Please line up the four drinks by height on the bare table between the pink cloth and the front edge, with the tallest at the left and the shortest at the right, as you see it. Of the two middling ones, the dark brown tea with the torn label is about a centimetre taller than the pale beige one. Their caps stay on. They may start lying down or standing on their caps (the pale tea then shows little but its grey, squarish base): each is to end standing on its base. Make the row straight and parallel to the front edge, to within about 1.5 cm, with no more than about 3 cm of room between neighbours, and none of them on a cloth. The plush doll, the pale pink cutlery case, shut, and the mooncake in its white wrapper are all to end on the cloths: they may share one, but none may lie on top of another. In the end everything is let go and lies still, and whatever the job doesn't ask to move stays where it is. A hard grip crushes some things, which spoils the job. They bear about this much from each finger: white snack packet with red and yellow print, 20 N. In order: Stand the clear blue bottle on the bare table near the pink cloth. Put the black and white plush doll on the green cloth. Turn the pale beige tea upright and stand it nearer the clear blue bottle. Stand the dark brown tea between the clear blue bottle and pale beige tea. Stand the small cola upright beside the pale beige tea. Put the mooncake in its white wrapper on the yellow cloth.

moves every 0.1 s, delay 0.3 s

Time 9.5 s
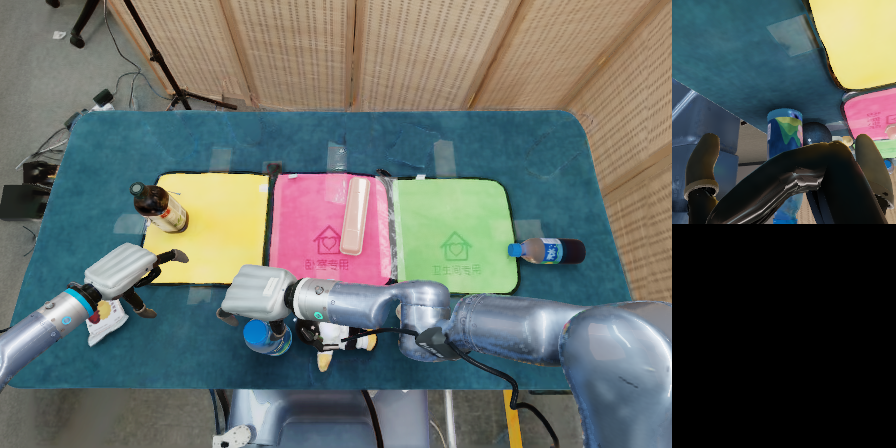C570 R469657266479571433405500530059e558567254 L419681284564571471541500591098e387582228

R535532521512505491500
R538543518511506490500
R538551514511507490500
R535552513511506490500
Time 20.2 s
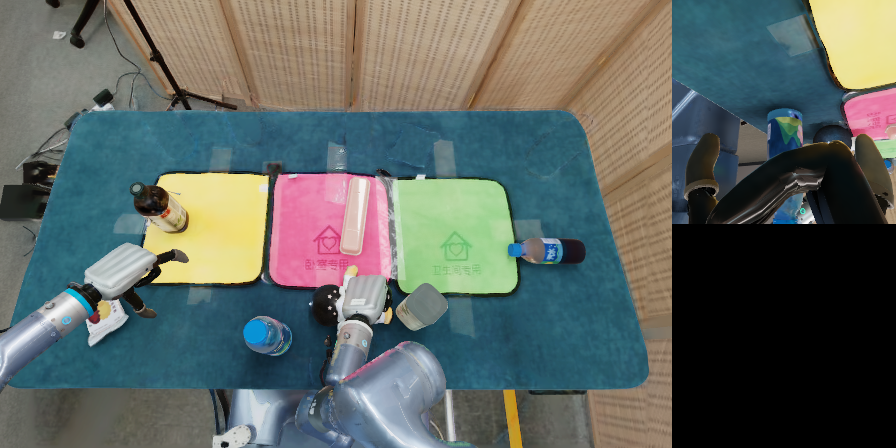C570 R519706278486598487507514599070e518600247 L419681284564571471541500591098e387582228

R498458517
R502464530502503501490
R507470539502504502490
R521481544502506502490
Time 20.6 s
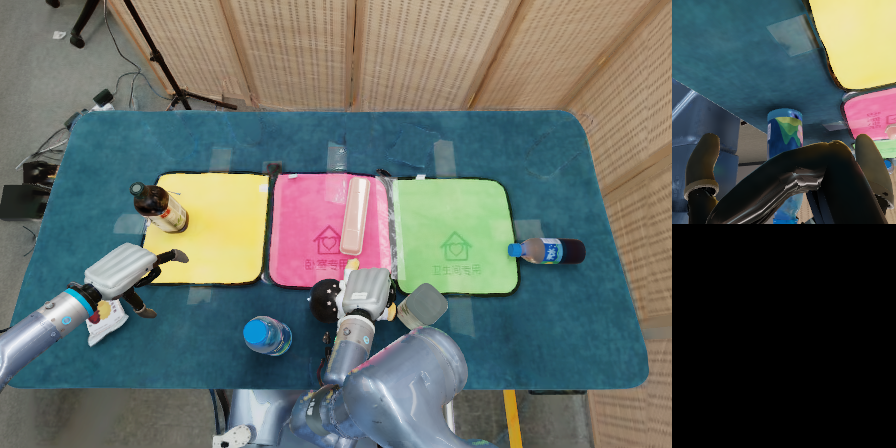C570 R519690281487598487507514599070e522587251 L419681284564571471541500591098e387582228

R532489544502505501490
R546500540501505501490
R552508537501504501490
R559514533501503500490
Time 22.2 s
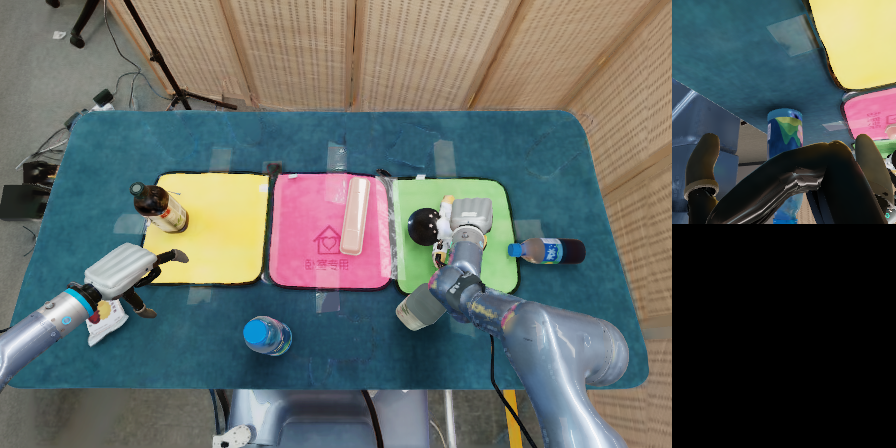C570 R574705320484598489520514597070e561599257 L419681284564571471541500591098e387582228

hold
hold
hold
R500501500500500500534
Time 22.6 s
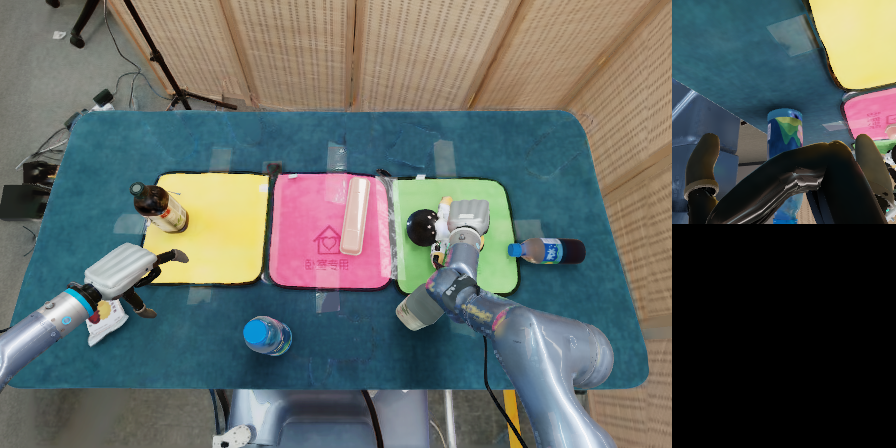C570 R574707321485598490519513597070e561602256 L419681284564571471541500591098e387582228

R500501500500500500534
R500500500500500500525
R500499501501500500506
hold
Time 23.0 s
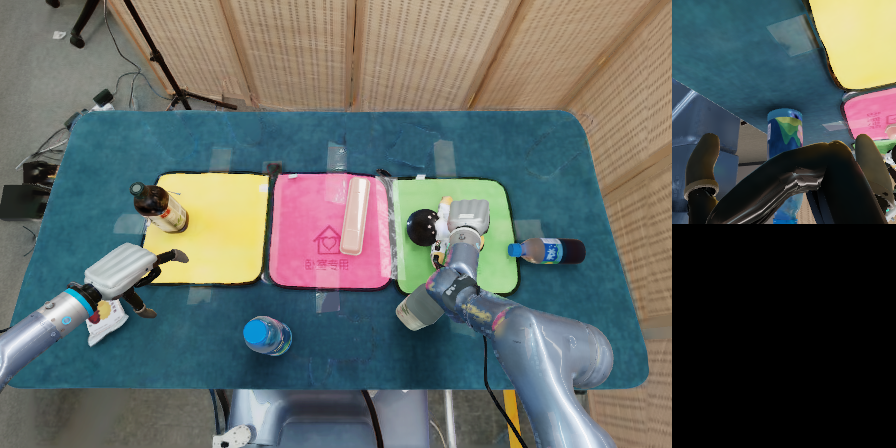C570 R574707321484598490519513597089e561602256 L419681284564571471541500591098e387582228

hold
hold
hold
hold
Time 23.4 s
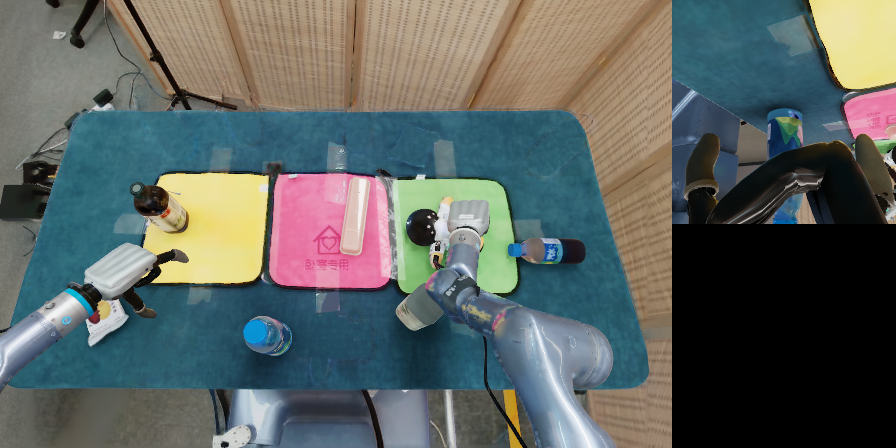C570 R574707321484598490519513597091e561602256 L419681284564571471541500591098e387582228

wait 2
R500487500
R501475501
R501463503501499498500
R500461500501497497500
R495461493502491493500
R493461488503486489500
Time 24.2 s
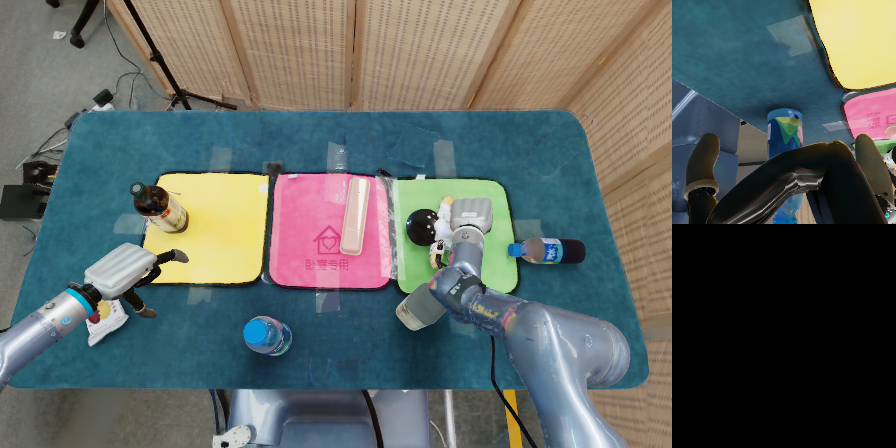C570 R574701320485598490519513597092e562596257 L419681284564571471541500591098e387582228

R489464482505482486500
R488466479506480484500
R486469475507479483500
R485469475508479484500
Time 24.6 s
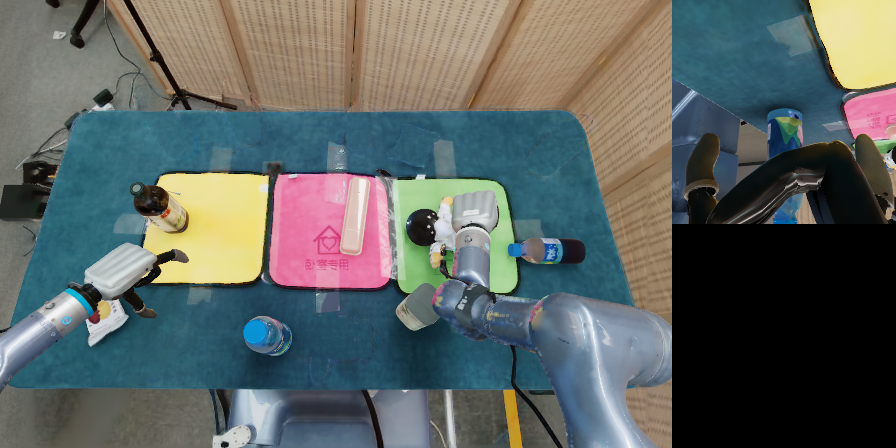C570 R572684316500600493503507600092e562584257 L419681284564571471541500591098e387582228

R483472472509480484500
R481474471509480483500
R477477468510480483500
R475479466511481484500
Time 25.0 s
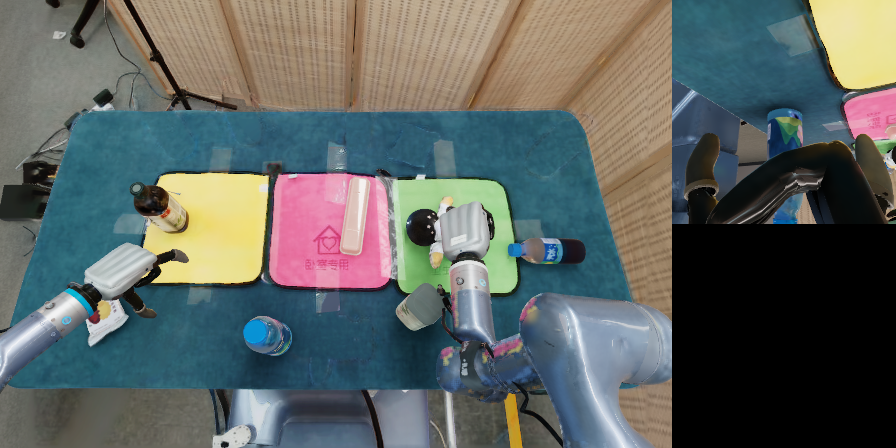C570 R566672306523597509475497597092e557584258 L419681284564571471541500591098e387582228

R471486462511482484500
R469491459511482484500
R472499457512485487500e576577456
R473502456515486485500e545575451
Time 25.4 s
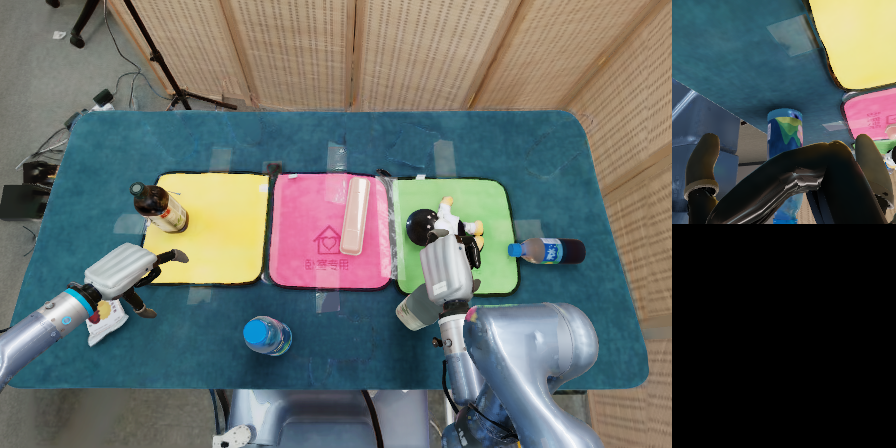C570 R556663293543584533447494584092e556600255 L419681284564571471541500591098e387582228

R473515458516487484500e511567453
R475527463514487485500
R479532472514488483500
R481534476515489482500
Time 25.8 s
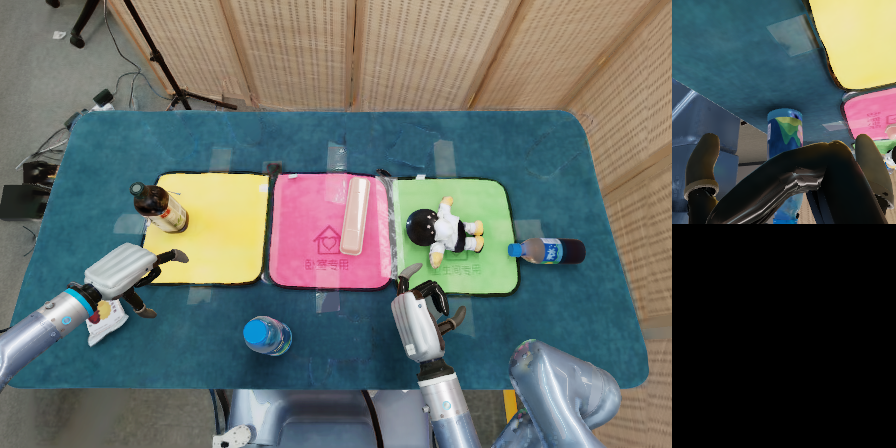C570 R545664278550565557429494570092e571624242 L419681284564571471541500591098e387582228

R485532481512492485500e501529458
R489528486510494488500e507522459
R496516493506497493500
R498506497502499497500
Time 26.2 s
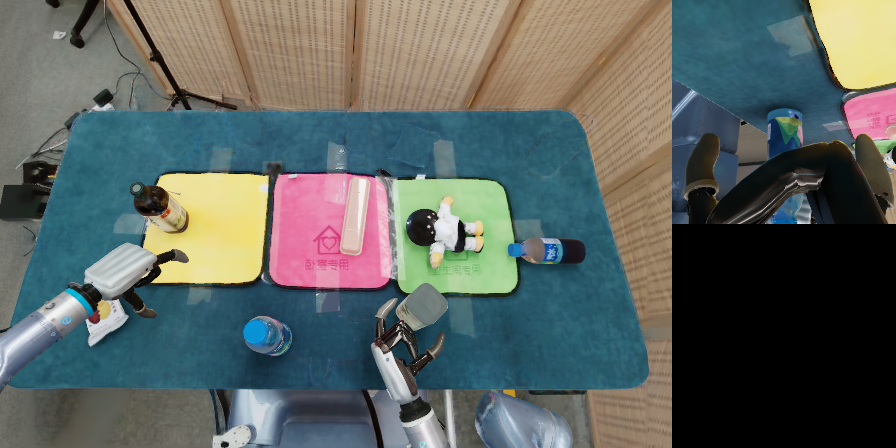C570 R538677268552540575418499558092e567639228 L419681284564571471541500591098e387582228

hold
hold
hold
R502503503
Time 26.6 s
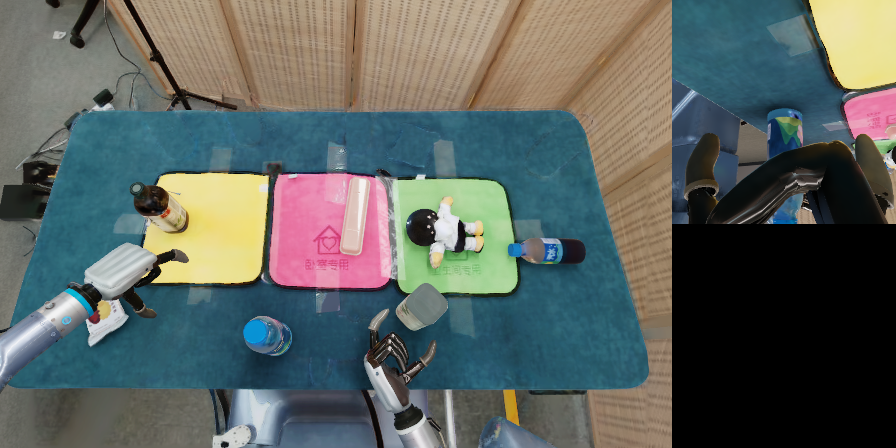C570 R537681266553534578417501556092e569644221 L419681284564571471541500591098e387582228

R503505505
R505506507
R506506507e514499491
R506506507e516499489
R508507507
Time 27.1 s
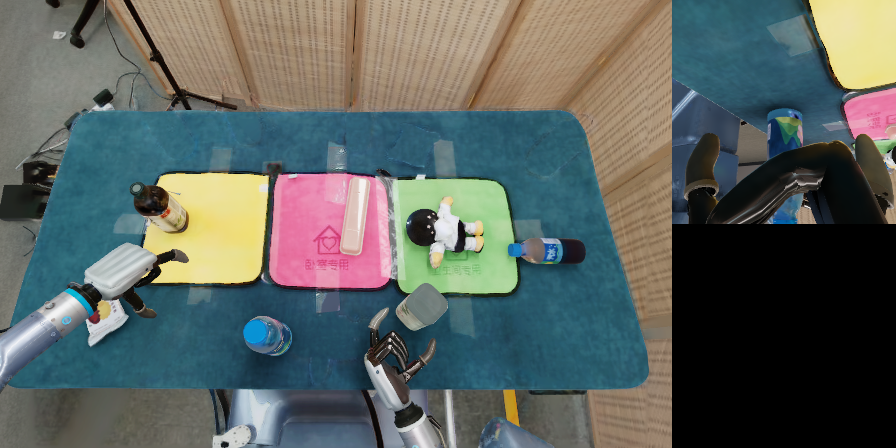C570 R537682267552534578417501555092e570644220 L419681284564571471541500591098e387582228

R507506507
R506506507
R506506507e506500493
R505506507e507500492
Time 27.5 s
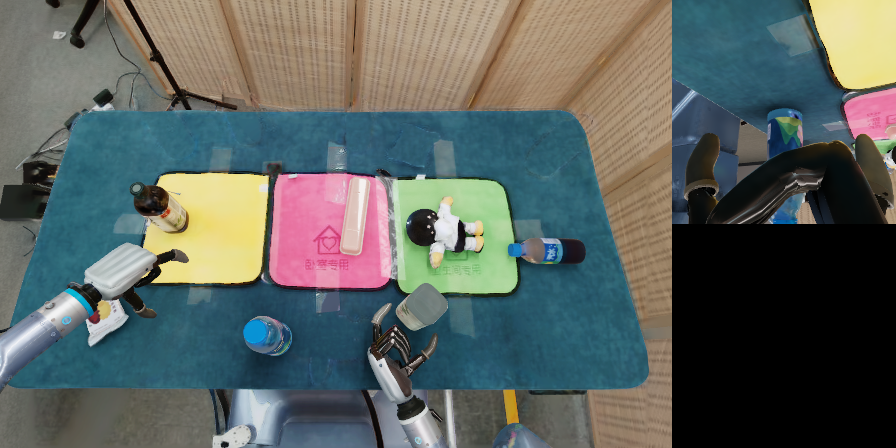C570 R539685270552534578417501555092e573644217 L419681284564571471541500591098e387582228

R506507507
R506506506
R503503503500500500460
R501501501500500500460
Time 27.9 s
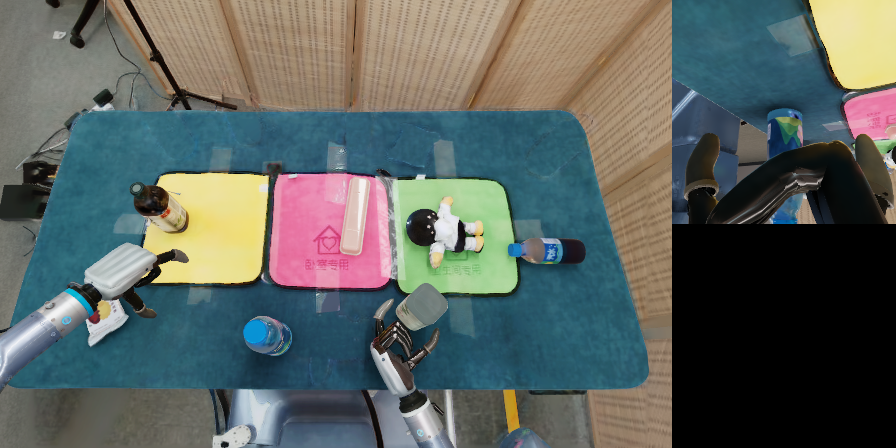C570 R541687272552534578417501556092e574644215 L419681284564571471541500591098e387582228

R501500501500500500460
R501500501500500500460
R501500501500500500460
R501500501500500500460
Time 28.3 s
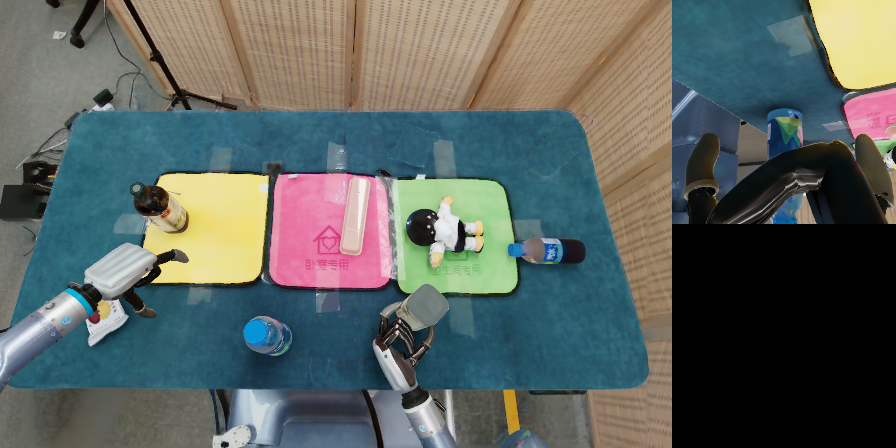C570 R542688273552534578417501555059e574644215 L419681284564571471541500591098e387582228

R501500501500500500460
R500500501
hold
hold
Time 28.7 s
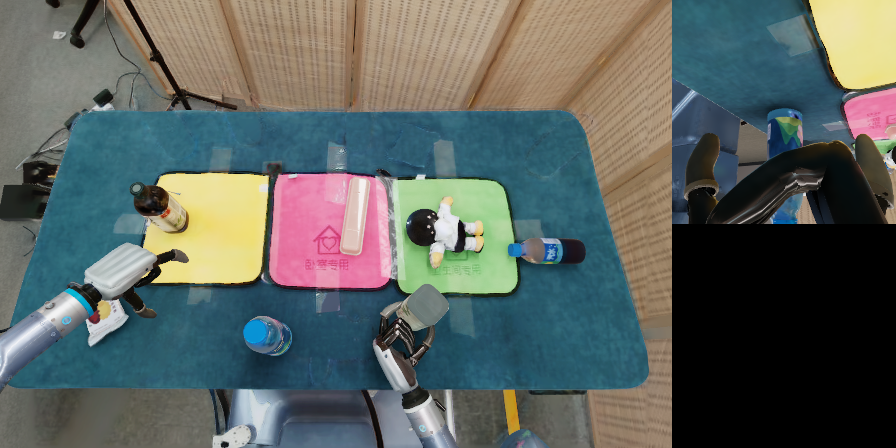C570 R542688273552534578417501555059e575643216 L419681284564571471541500591098e387582228

hold
R500488500499500501490
R500477500497501502490
R500476500493502507490
R501482501490503512490
R501490501488503513490
R500494501487503513490e517484508
R499495501484503515490e519481508
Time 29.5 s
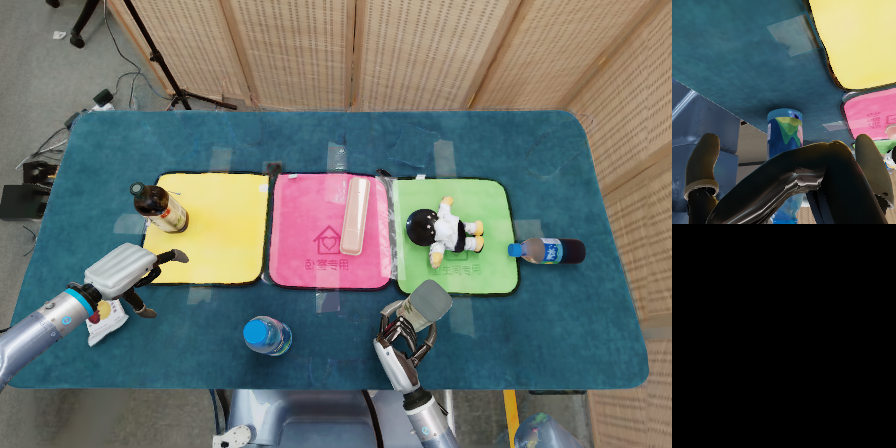C570 R542682273551546573418501557059e580638222 L419681284564571471541500591098e387582228

R499495500482504518490
R498494501482504519490
R497494501481503520490
R497493501481503520490
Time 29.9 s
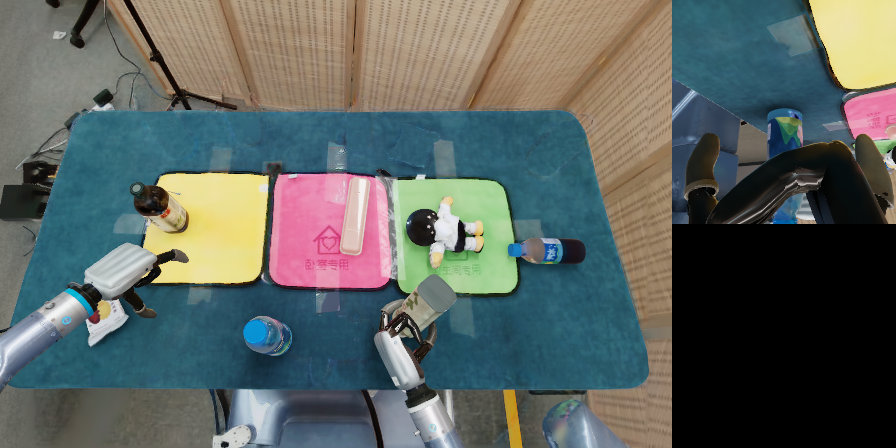C570 R541682273541572556421498561059e587630226 L419681284564571471541500591098e387582228

R497493501482504519490
R496493501483504519490
R495493501483503520490
R495493502483503520490
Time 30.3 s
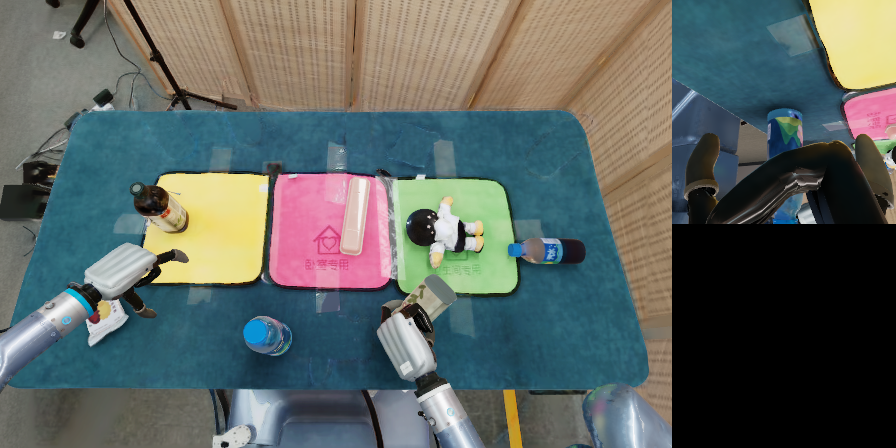C570 R540682272519594529426494567059e593618232 L419681284564571471541500591098e387582228

R495493502483503519490
R494493502484504519490
R494493501485504520490
R492493500485504521490
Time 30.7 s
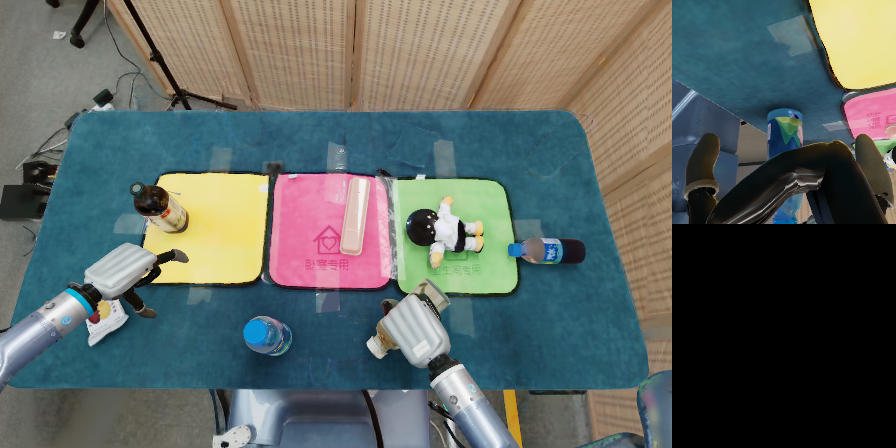C570 R537682271490599501432493573059e599603235 L419681284564571471541500591098e387582228

R493494501486504520490
R492495501486504520490
R491495499486504520490
R490496498487505521490
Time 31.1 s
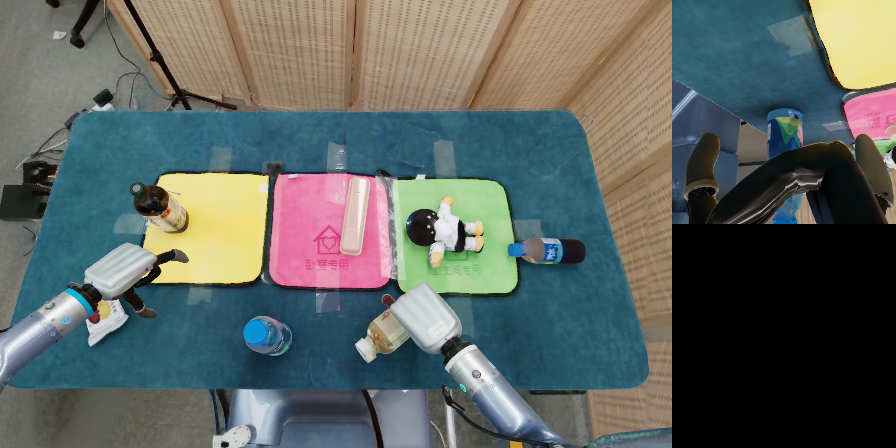C570 R534680270459588478440492580059e602591234 L419681284564571471541500591098e387582228

R489496498487506521490
R488497497488506522490
R485497497489506523490
R485499496489507523490
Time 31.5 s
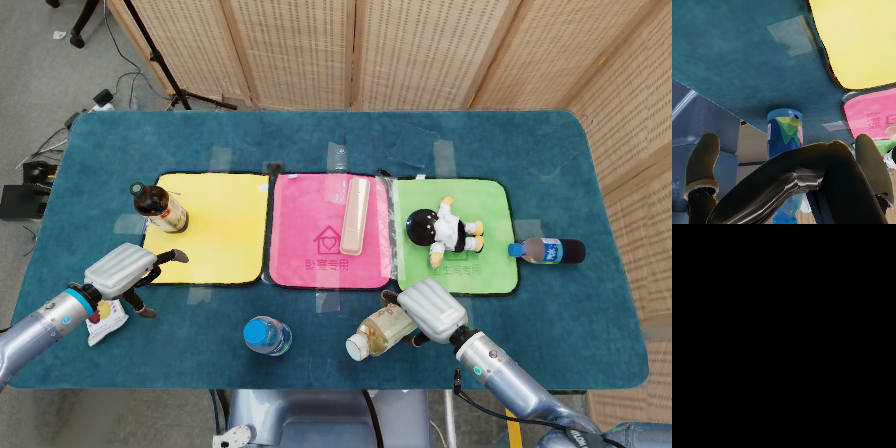C570 R530679269435568466449493586059e603589232 L419681284564571471541500591098e387582228

R484498497490508524490
R484499496491508525490
R484501494491508526490
R483504494492508526490
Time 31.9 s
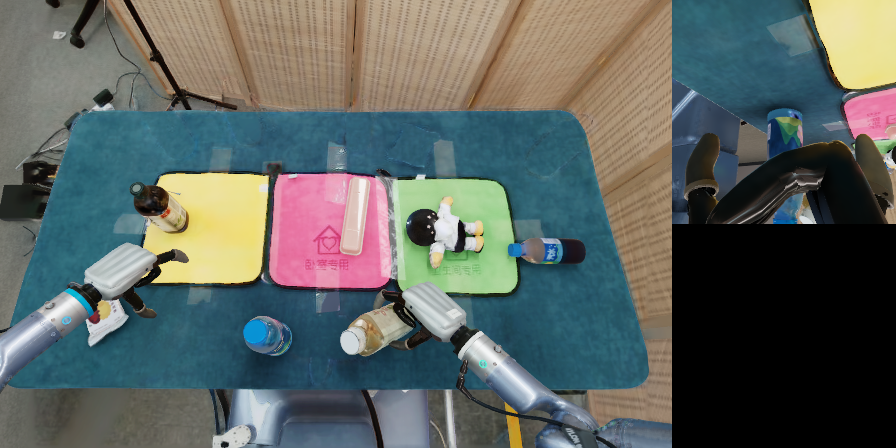C570 R525679267414536464460496592059e604597229 L419681284564571471541500591098e387582228

R482505494493508526490
R482510494494508524490
R483513494495508523490
R486519495497506517490
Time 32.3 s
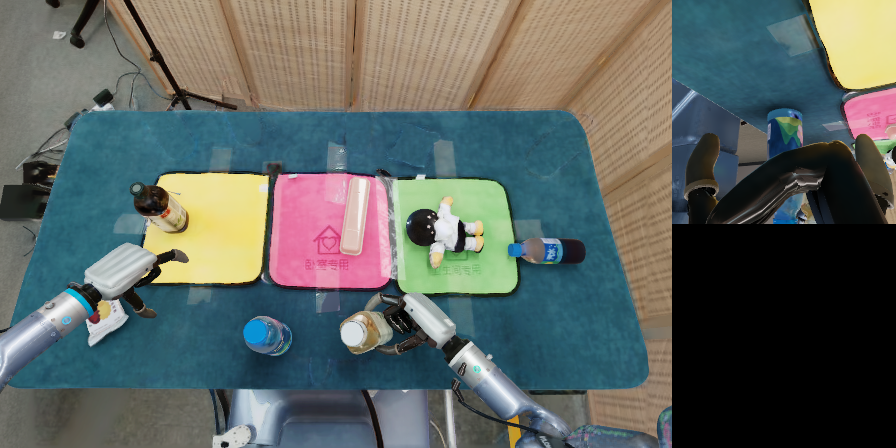C570 R519681265404498473473498596059e601613225 L419681284564571471541500591098e387582228

R489524496499504511490
R494521497500502506490
R496516497501500503490
R498509499
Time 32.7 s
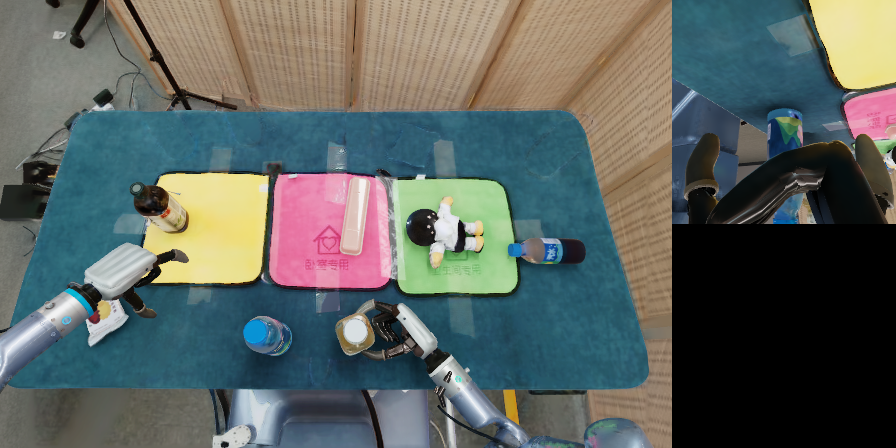C570 R514690264406469485484501599059e591632218 L419681284564571471541500591098e387582228

R498507499
R498504498
R499503498
R499503498
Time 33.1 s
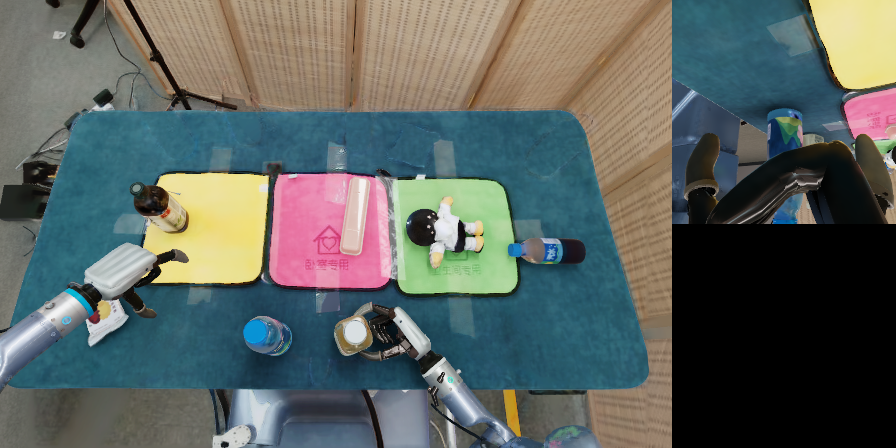C570 R513695264407466485484500599059e584639216 L419681284564571471541500591098e387582228

R499503498
R499503498
R499503498
R499503498
R499503498
R499503498499500499540
R500503498499500500540
R500502498499500500532
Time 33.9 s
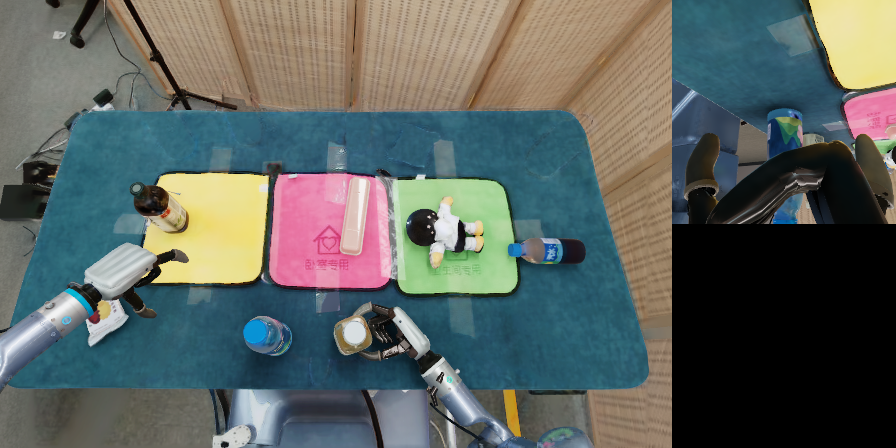C570 R513695264407466484484499599059e583640215 L419681284564571471541500591098e387582228

R499499499501500500512
R499498499500500500506
hold
hold
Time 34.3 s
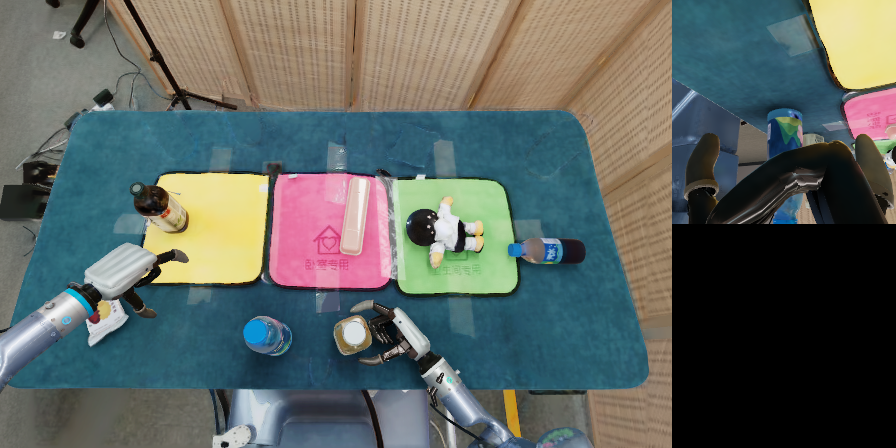C570 R513696263407467485484500599091e583640215 L419681284564571471541500591098e387582228

hold
hold
hold
hold
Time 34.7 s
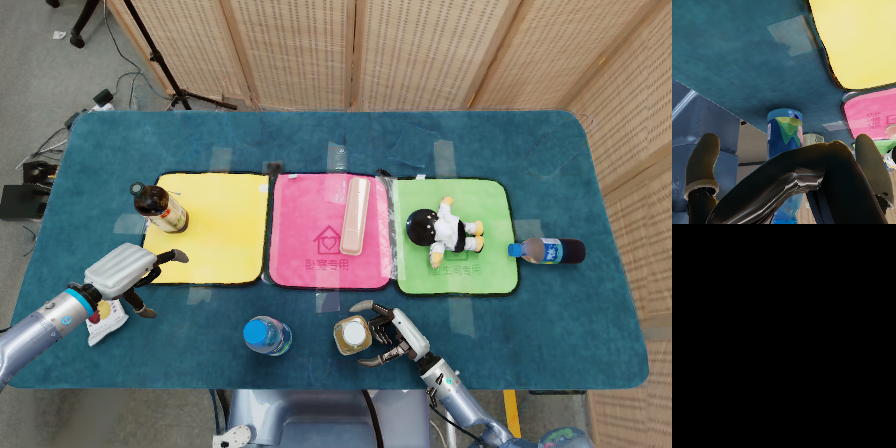C570 R513696263407467485484500599091e583639215 L419681284564571471541500591098e388582228

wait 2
R512499502 L497493514502502504474
R525497504 L494486528504505508474
R534497506501500498500 L491476545507507512487
R536496506501499497500 L489473551509509515500
R540494509502500492500 L485471555510510516500
R545492512503501486500 L482473555510509515500
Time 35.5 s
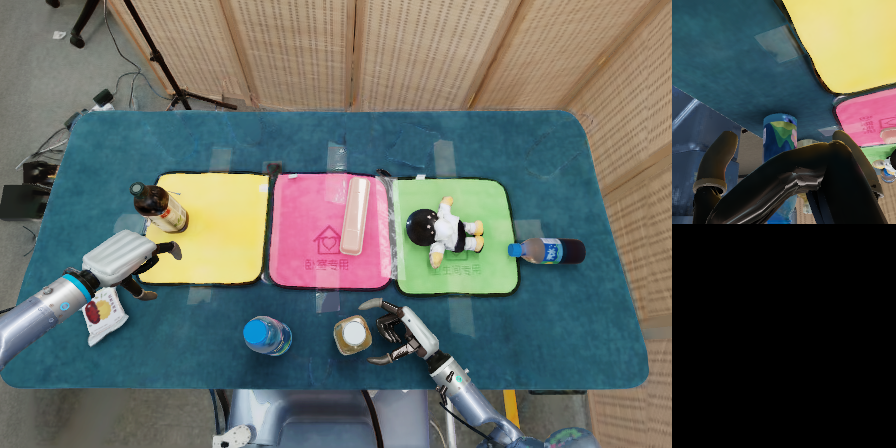C570 R521695265407466485484500599091e587637216 L417676294555578471546500589073e390579232

R551488518503502480500 L480475552510509515500
R555485522503502476500 L481477548509509514500
R556483526502502474500 L484482539508507511500
R555483526502502474500 L487487530507506509500
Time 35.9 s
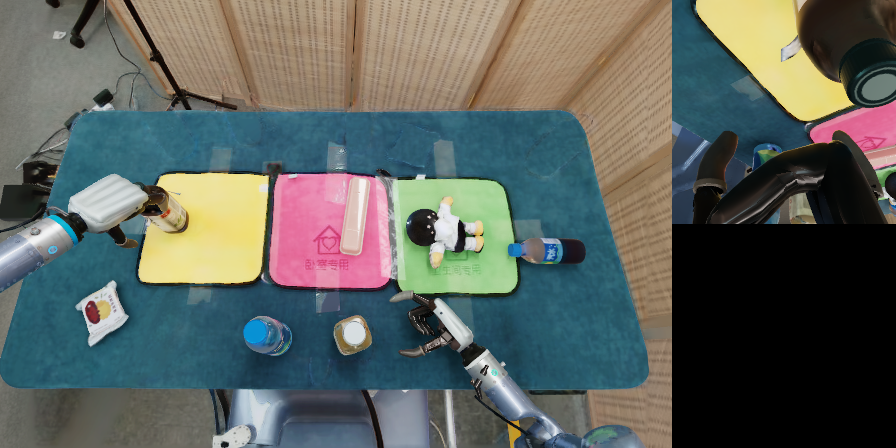C570 R536693269403481485485499599091e595628218 L410666314536590477555499583073e396576237

R551483525503502475500 L494496513503503505500
R549484524503502476500 L499499504
R539486519501502481500
R530489516501502485500
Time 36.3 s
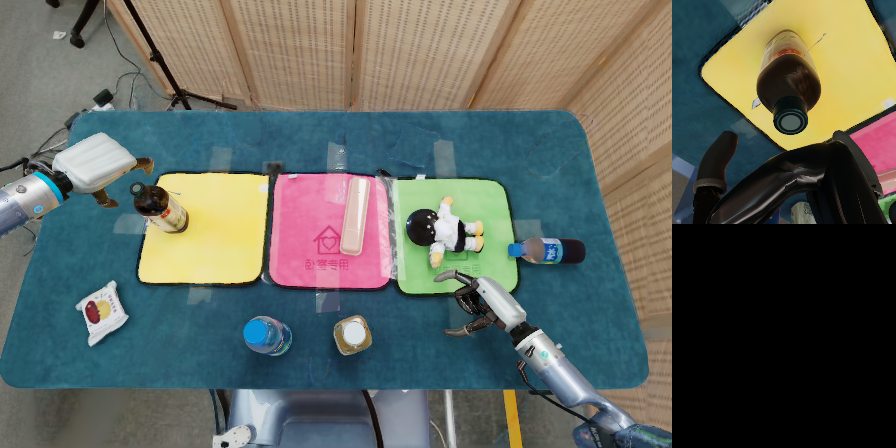C570 R561686280403523489488500599091e606603224 L403659329520597485563499578073e400581242

R515494508501500492500
R504497503
hold
hold
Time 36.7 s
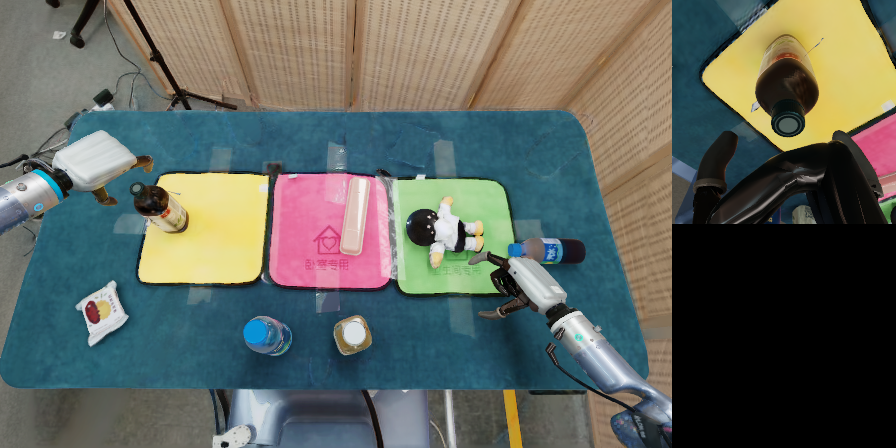C570 R574682286410543492491500600091e608591225 L403659329520597485563499578073e400582243

hold
L501504499
L501508499
L502510499
L500510499
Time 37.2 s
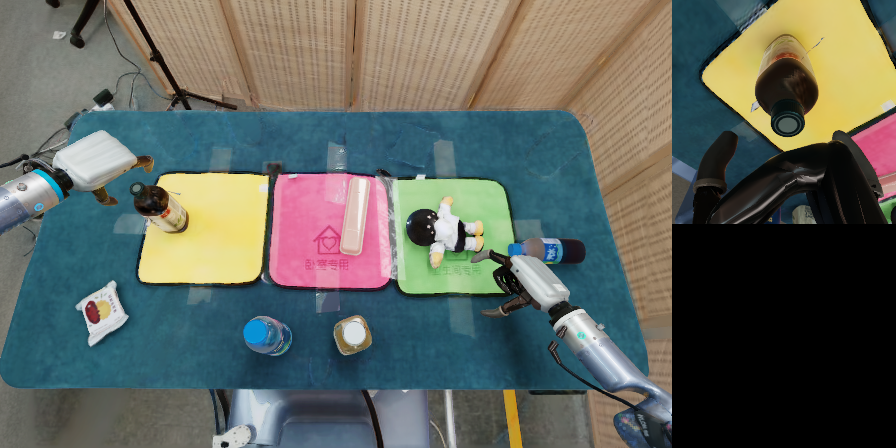C570 R573682286410543491490499600091e608590225 L403659329520597485563500578073e400582243

L500510499
L500510499
L501510499
L500509499
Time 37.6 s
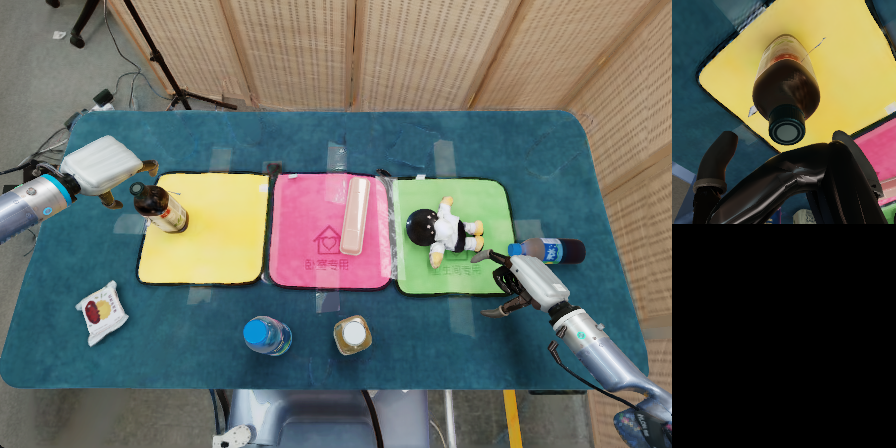C570 R573682286410543491490499599091e608590226 L404663328520597484563500578073e400584243

L500510499
L500506500
L500502500500500500460
L499499500500500500460
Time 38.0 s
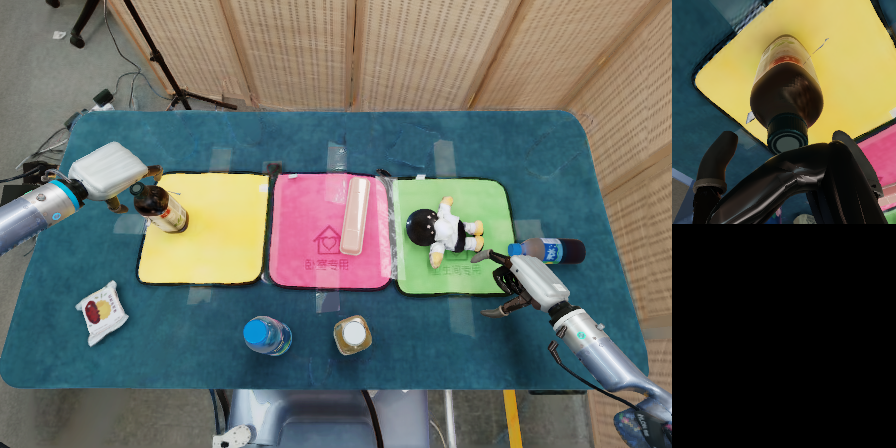C570 R573682286410543491490499599091e608590226 L405668328520597484563500578073e400587243

L499499500500500500460
L500500500500500500472
L500500500500500500477
L500500500500500500477
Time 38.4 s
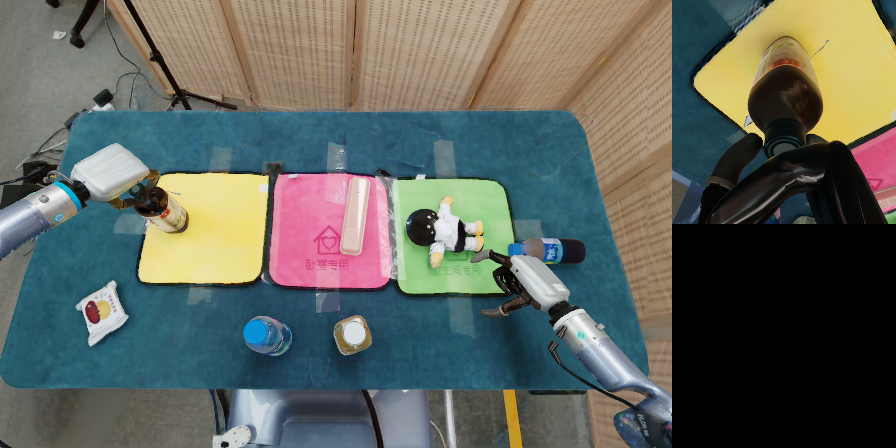C570 R573682286410543491490499599092e608590226 L405668328520597484563500578030e400588243

L500500500500500500477
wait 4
L502489499500501500490
L505478497500502500490
L519473493501507499490
L531473490502512499490
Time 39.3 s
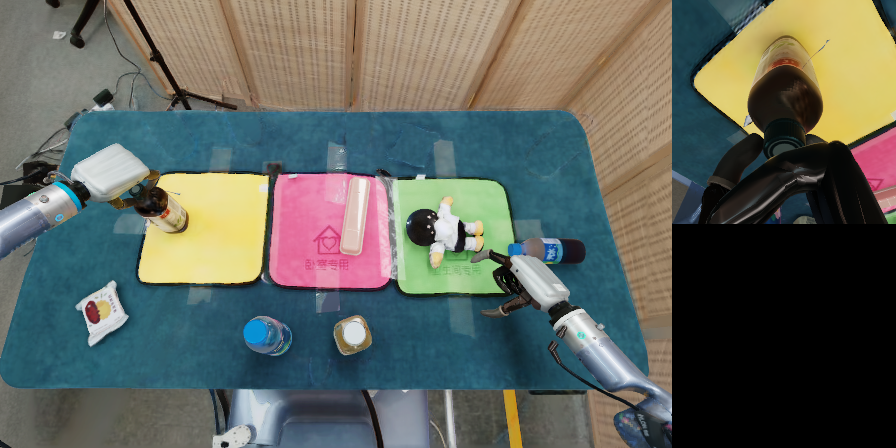C570 R573682286410543491490499599092e608590226 L405668327520597483563501577029e400586243

L547480481501518499490
L556483477501521499490
L559485474501522499490
L559485473501523498490
